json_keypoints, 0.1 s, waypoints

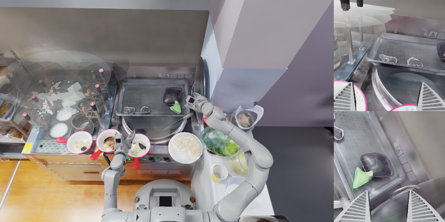R 758 -169 352, 75 19 -64, 65 -43 63, 70. L 591 282 189, 90 4 -44, 10 -99 11, 114. Camera -94 25 1429, 57 -2 -82, -1 -100 2
{"right": {"points": [668.1, -192.2, 428.0, 728.7, -150.4, 323.1, 786.8, -188.6, 379.9]}, "left": {"points": [483.3, 277.3, 242.6, 597.3, 215.9, 196.7, 584.2, 348.5, 182.3]}}

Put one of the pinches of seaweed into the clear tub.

{"right": {"points": [660.4, -195.2, 437.8, 721.5, -152.9, 333.1, 780.3, -189.7, 392.2]}, "left": {"points": [491.5, 278.4, 241.1, 606.9, 216.1, 199.7, 593.6, 348.6, 181.4]}}
